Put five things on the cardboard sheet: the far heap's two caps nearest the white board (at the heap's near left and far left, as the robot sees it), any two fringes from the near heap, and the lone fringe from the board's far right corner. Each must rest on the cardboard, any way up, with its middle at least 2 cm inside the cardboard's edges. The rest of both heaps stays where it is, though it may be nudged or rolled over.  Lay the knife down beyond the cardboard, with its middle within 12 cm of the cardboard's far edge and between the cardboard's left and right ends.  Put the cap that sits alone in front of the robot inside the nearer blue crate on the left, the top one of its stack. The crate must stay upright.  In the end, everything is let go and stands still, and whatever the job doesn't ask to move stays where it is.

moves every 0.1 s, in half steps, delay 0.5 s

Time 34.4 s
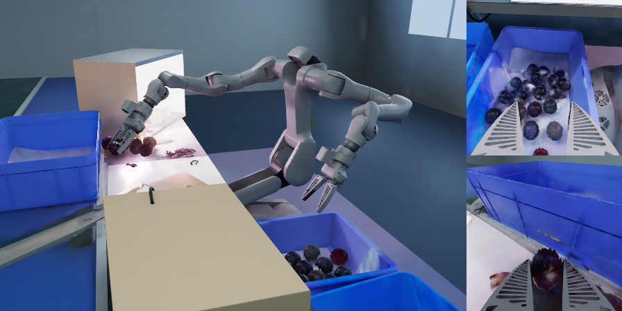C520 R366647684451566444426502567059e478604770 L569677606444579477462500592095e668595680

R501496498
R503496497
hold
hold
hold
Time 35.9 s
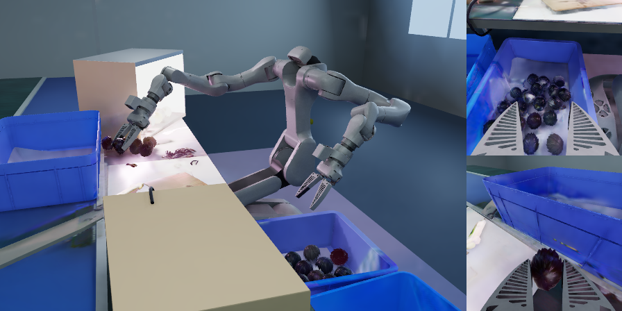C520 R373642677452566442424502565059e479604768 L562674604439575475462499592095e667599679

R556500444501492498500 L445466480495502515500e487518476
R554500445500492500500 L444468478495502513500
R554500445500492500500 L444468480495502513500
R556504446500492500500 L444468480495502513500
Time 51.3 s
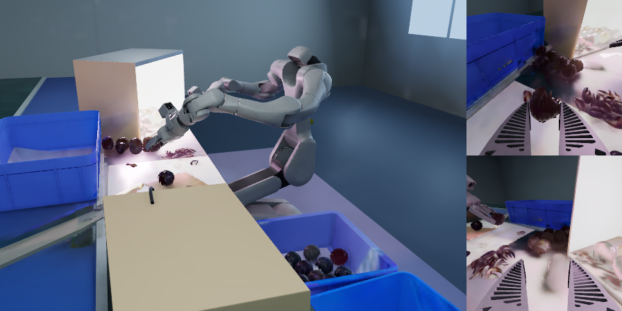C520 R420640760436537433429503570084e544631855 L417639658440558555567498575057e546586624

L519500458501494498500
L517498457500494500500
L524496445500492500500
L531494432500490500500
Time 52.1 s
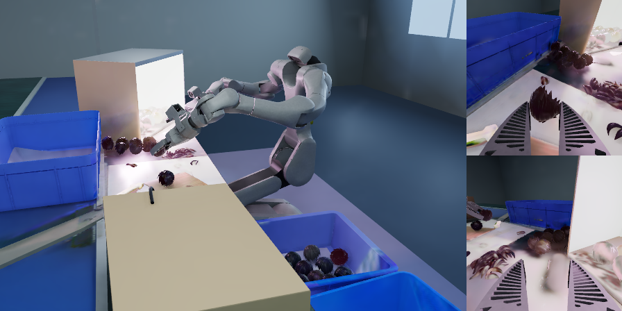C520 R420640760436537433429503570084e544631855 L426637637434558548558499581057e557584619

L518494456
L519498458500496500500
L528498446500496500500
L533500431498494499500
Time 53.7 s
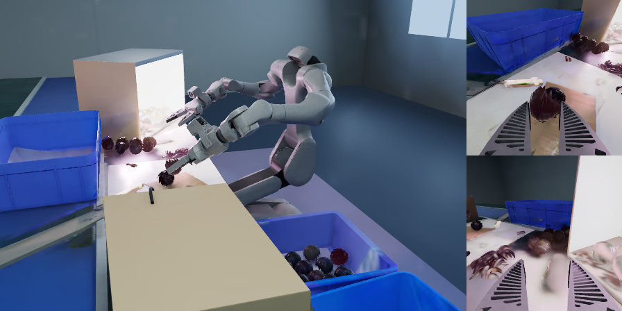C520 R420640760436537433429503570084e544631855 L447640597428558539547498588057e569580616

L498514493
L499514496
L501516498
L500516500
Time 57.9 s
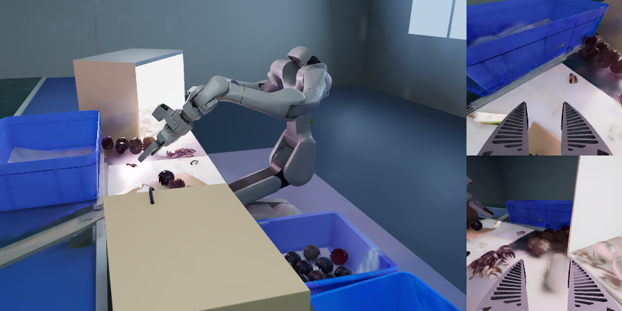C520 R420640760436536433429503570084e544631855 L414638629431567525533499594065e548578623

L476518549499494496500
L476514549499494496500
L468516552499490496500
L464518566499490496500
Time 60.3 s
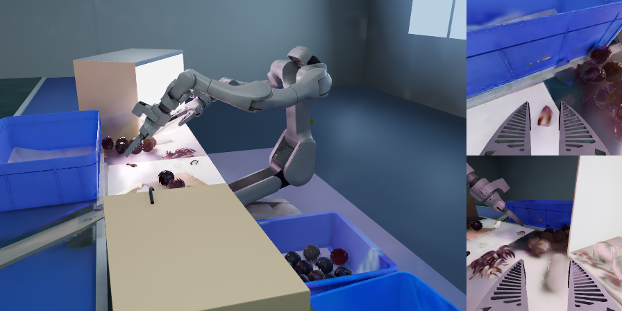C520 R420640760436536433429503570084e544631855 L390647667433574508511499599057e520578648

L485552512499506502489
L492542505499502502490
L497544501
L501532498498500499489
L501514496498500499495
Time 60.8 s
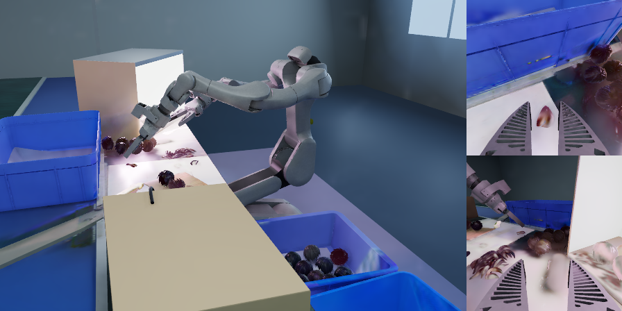C520 R420640760436536433429503570084e544631855 L389649667433574508511499599054e519578649

L499502497500500500489
L499502497500500500489
L499502497498500499489
L499500497500500500489
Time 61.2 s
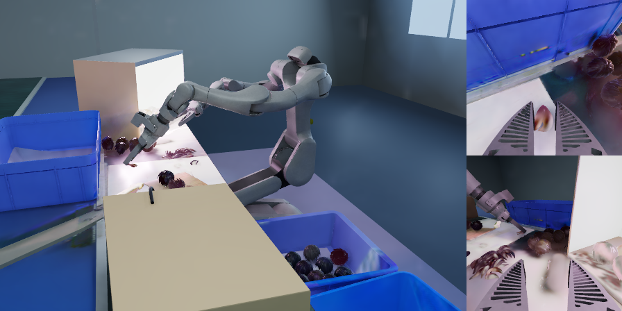C520 R420640760436536433429503570084e544631855 L387658669433573510514499599042e518582651

L500500500500500500489
L503502499500500500492
L503504499501500498493
L503504497501500498494
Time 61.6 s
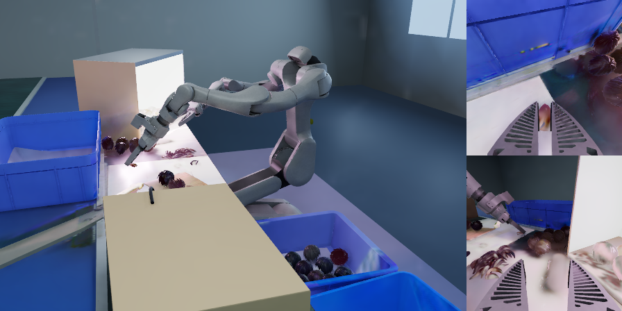C520 R420640760436536433429503570084e544631855 L387660669433574510514499599022e518582651

L501502496498500499495
L501502498498500499495
L510460491500500500505
L517418483
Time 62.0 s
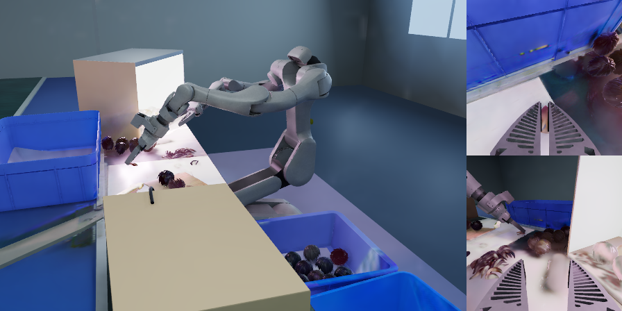C520 R420640760436536433429503570084e544631855 L387659669433573510514499599012e518582651

L507432486
L499470496
L499492502
L497492503
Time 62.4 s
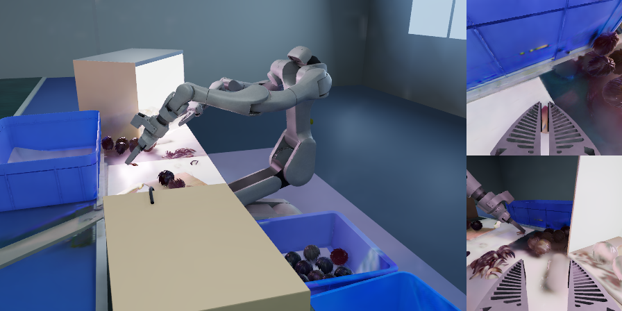C520 R420640760436536433429503570084e544631855 L387659669433574510514499599012e518582651

L497494503
L496494505
L496494505
L496494505
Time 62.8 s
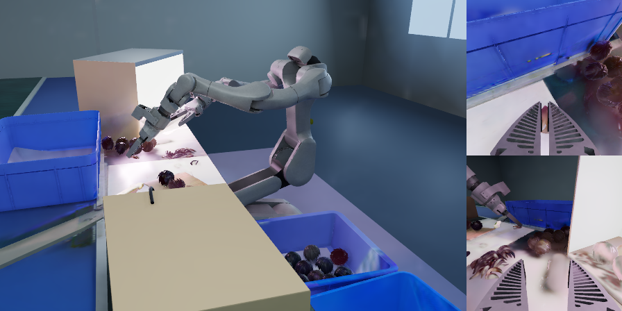C520 R420640760436536433429503570084e544631855 L389650666434574510514500599012e520578648

L499496504
hold
hold
hold
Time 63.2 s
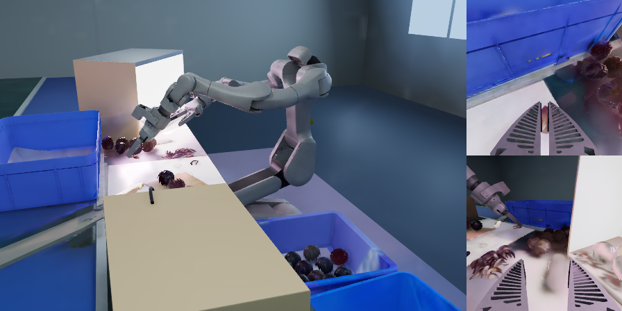C520 R420640760436536433429503570084e544631855 L389650666433574510514499599012e520578648

hold
L526500482
L551500465
L564512453
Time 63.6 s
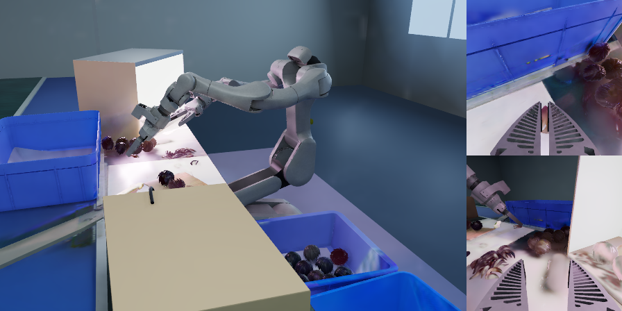C520 R420640760436536433429503570084e544631855 L389649667433574510514499599012e520578647

L566514452
L566514452
L566514452e559504447
L543512469e538486465
L537498456
L549494458
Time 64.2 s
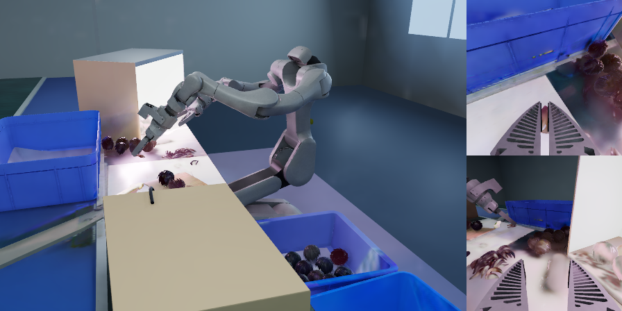C520 R420640760436536433429503570084e544631855 L398648662432573511514499599012e527583638

L564506451
L544510467e541482474
L544510467e543474475
L547486453
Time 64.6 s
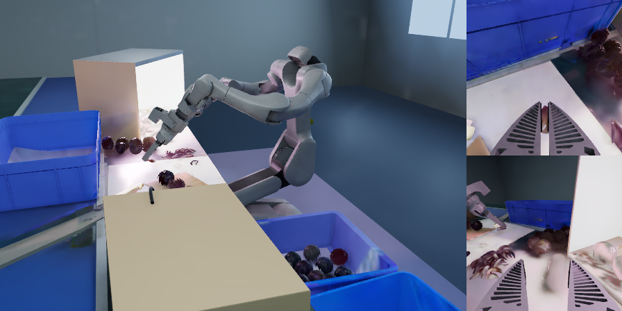C520 R420640760436536433429503570084e544631855 L409650655433574511515499599012e537585629

L559496449
L541504470
L541508470
L553504466e557476482
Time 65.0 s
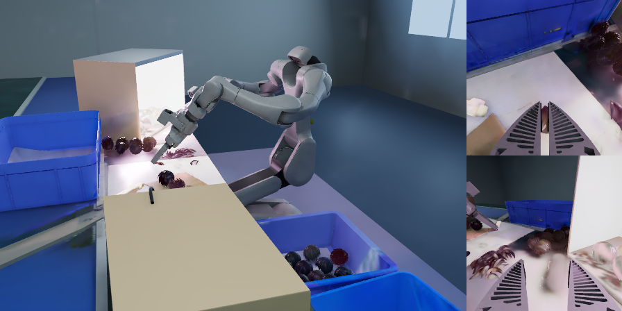C520 R420640760436536433429503570084e544631855 L419651649434574511515498599012e547584623

L559506460e564472483
L536492464
L525510477
L524524485
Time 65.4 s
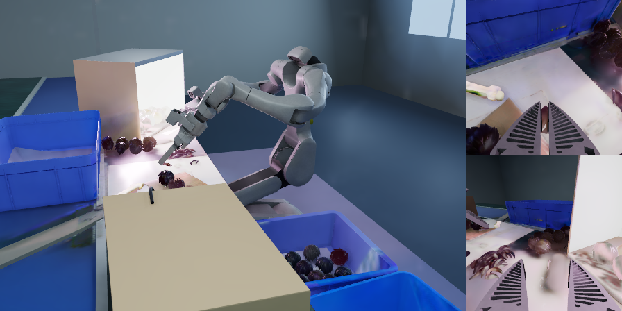C520 R420640760436536433429503570084e544631855 L427649642433574510514499599012e557582619

L523528483
L520524486
L517520489
L514518490
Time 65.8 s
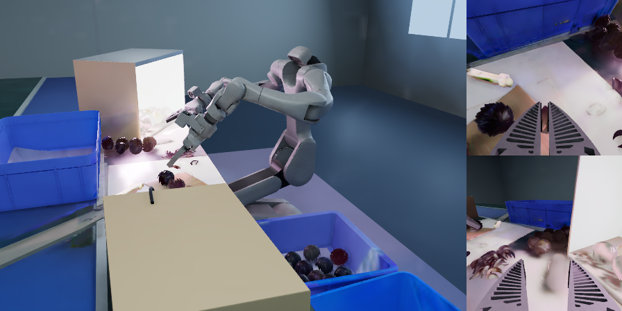C520 R420640760436536433429503570084e544631855 L436650636433573510514499599012e567579616

L512516491
L509514493
L508512495
L508512495
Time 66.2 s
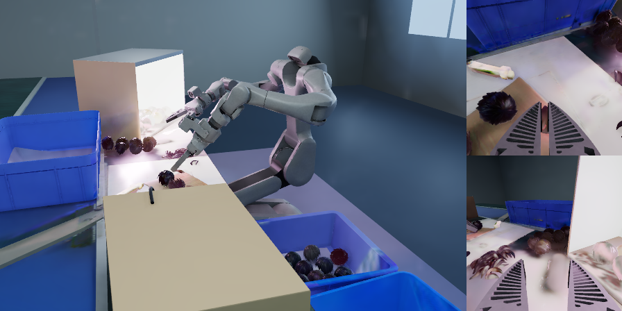C520 R420640760436536433429503570084e544631855 L440653634433573510514499599012e571579616

L508512495
L506510494
L505506498498500499531
L503504499498500499531
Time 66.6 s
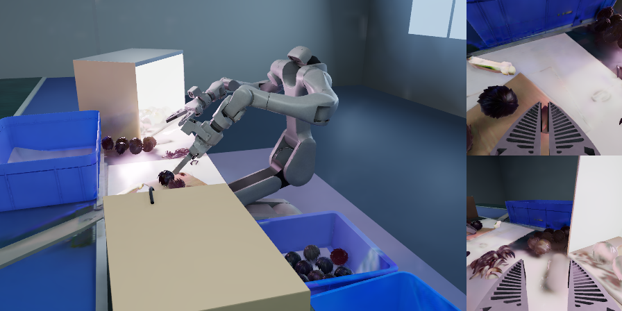C520 R420640760436536433429503570084e544631855 L442655633433573510514499599011e573579615

L503504499500500500518
L503504499
L503504499
hold
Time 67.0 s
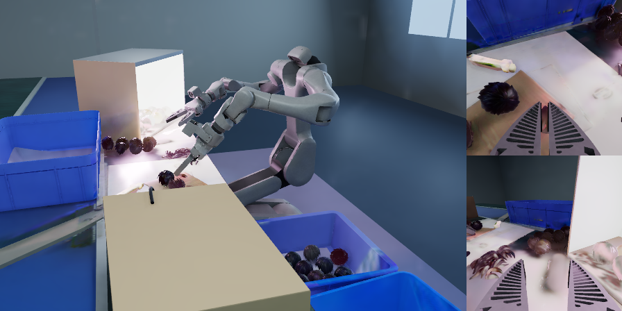C520 R420640760436536433429503570084e544631855 L443657632433573510514499599018e574579615

hold
hold
hold
hold
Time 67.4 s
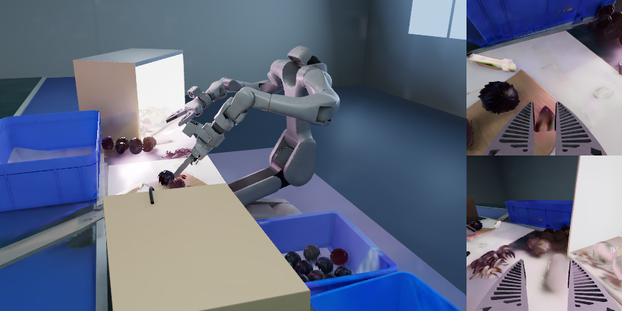C520 R420640760436536433429503570084e544631855 L443657632433573510514499599041e574579615

hold
L498460506499502497500
L495420513499504497500
L483432541498514499523
L479470565496522499523
L481490565495522496512
L478490567495524496500
L477492570495526496500
L478492567494522498500
L478490567494522498500
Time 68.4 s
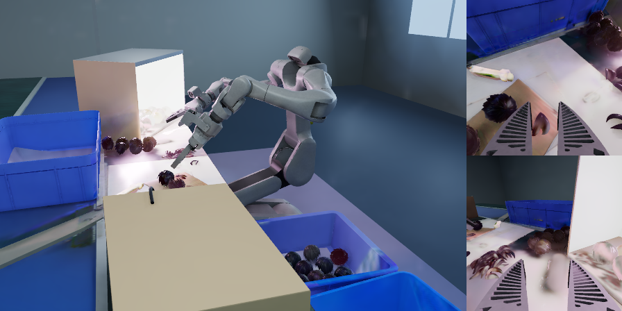C520 R420640760436536433429503570084e544631855 L442648635435575512518500598051e571577616

L477494570495526496500e448468520
L476490566497524497500e452464521
L469474563496522501500
L471484568494524500500
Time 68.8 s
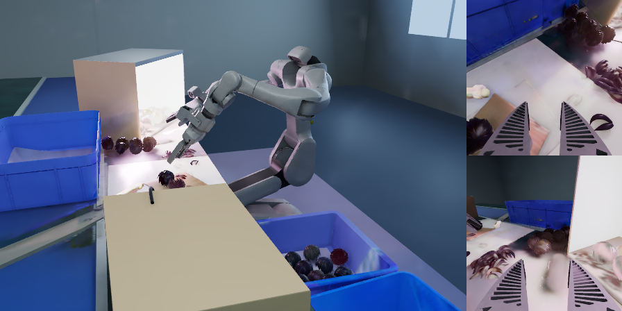C520 R420640760436536433429503570084e544631855 L438648649441578521537503593062e560575618

L476488568494524498500
L476488568494524498500
L473488569494524498500
L476490566496522499500
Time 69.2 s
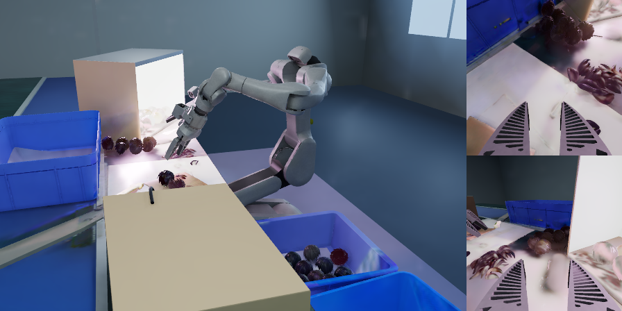C520 R420640760436536433429503570084e544631855 L435649661448581528552505585062e551571622

L483490541498512499500
L487492531498510499500
L488494532498512499500
L488494534498512499500
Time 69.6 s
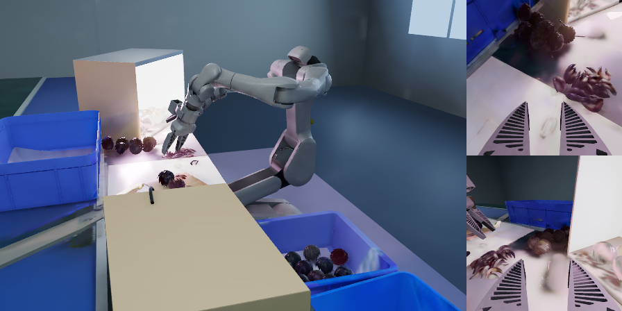C520 R420640760436536433429503570084e544631855 L431648672454583532564506576062e542567627

L488494528498508499500
L490494522497506501500
L493496519497506501500
L495496515
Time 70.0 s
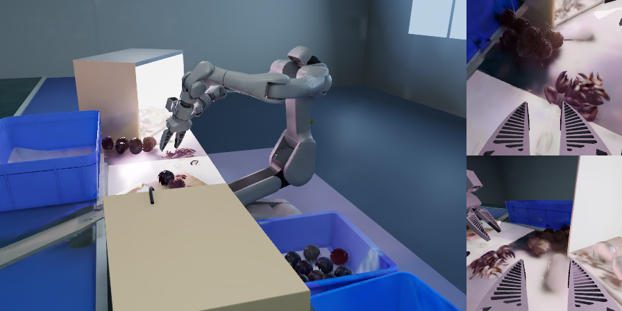C520 R420640760436536433429503570084e544631855 L428648681459585535572506569062e535564633

L493496512500504500500
L494496511
L494496511500504500500
L496496511498504499500
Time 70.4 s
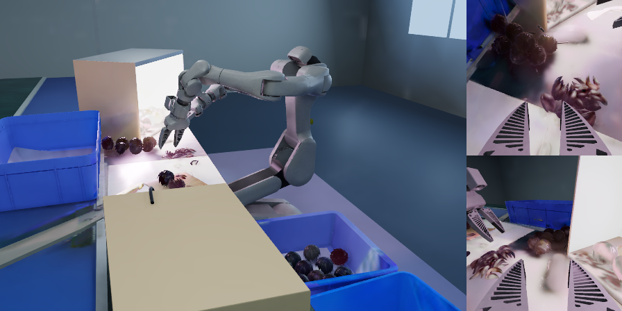C520 R420640760436536433429503570084e544631855 L426648686462585536577507563062e530562637

L495496509
L496494505
hold
hold
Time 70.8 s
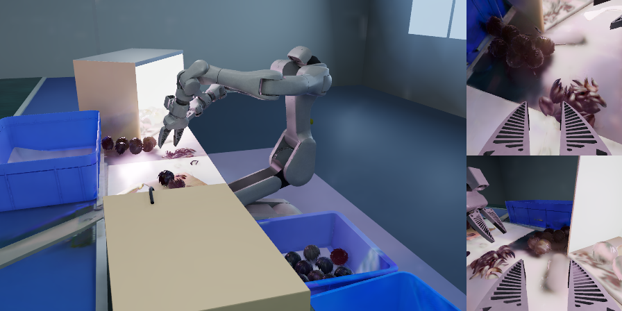C520 R420640760436536433429503570084e544631855 L425648689464586537579507561062e529562639

hold
hold
hold
hold
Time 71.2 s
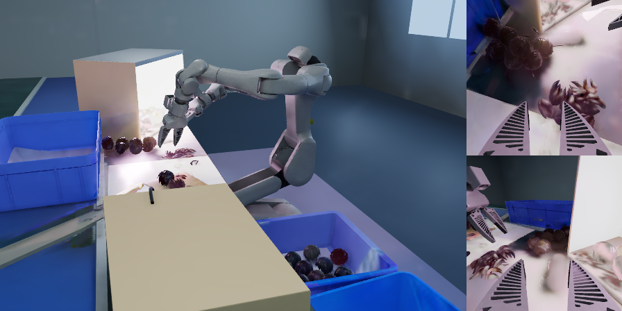C520 R420640760436536433429503570084e544631855 L425647690464586537580507560062e528562640

hold
L499530504500498500495
L495560509500494500495
L500558513503494499495
L505548510503496499495
L502544505501498498495
L503530503501500498495
L501512503500500500495
L499502502500500500495
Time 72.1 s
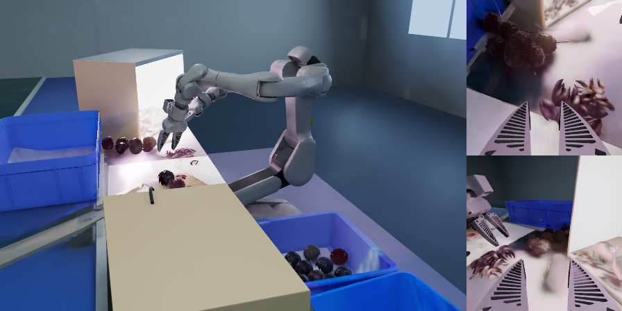C520 R420640760436536433429503570084e544631855 L423653690463586535578508562057e527565640

L500502500500500500495
L498502499500500500495
L499502497500500500495
L500502500500500500495
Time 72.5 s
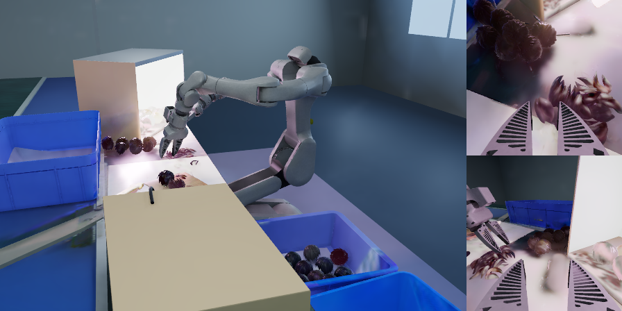C520 R420640760436536433429503570084e544631855 L424660691463586535577507563050e526568640

L500502500500500500495
L500502500500500500495
L500500500500500500495
L500500500500500500495
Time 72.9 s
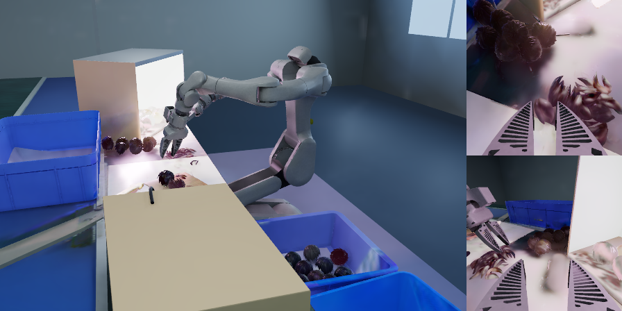C520 R420640760436536433429503570084e544631855 L424660691463586536577507563042e526568640

L500500500500500500495
L500500500500500500495
L501458496500500500509
L503416492
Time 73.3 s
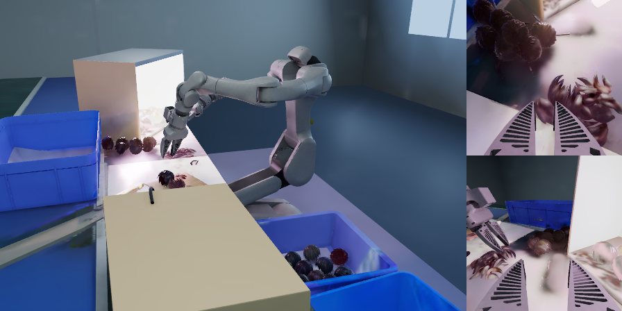C520 R420640760436536433429503570084e544631855 L424660691463586536577507563035e526569640

L498432493e510474495
L497470497e506496496
L504500501
L503500503
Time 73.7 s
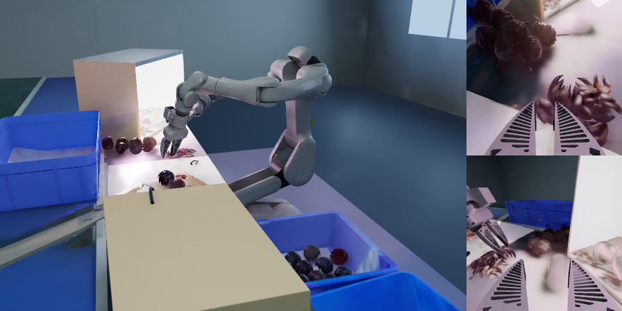C520 R420640760436536433429503570084e544631855 L424659691464586535577507563034e526568640

L503498503
L503498503
hold
hold
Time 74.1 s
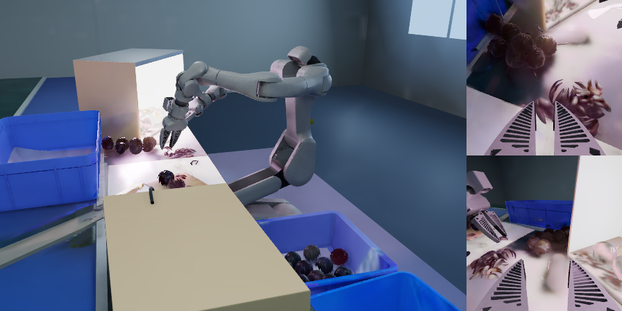C520 R420640760436536433429503570084e544631855 L424650690463586535577508563035e527564640

hold
L512498472
L524498445
L526498428
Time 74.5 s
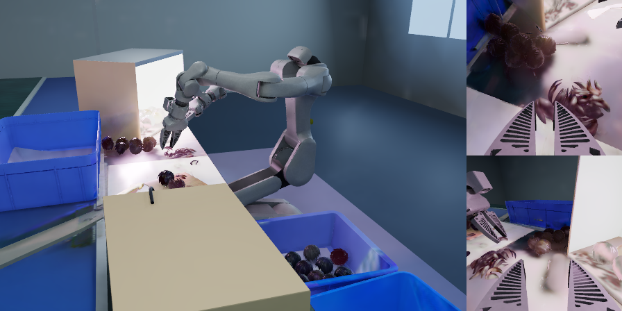C520 R420640760436536433429503570084e544631855 L424650690463586535577507563035e528564639

L514496454
L514496454
L523498442
L526498428
L518496451
L518496451e532508477
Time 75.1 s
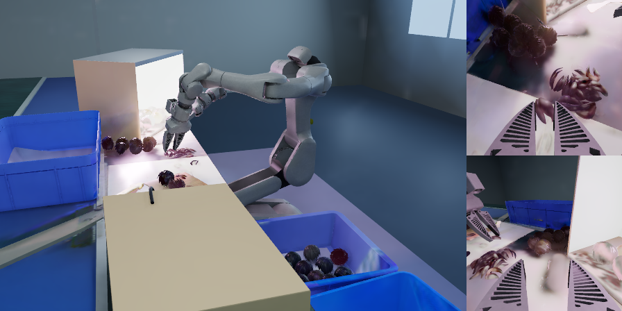C520 R420640760436536433429503570084e544631855 L428650682464586536577506563035e532564635

L524498440e537508475
L529504432
L519500452
L518498451
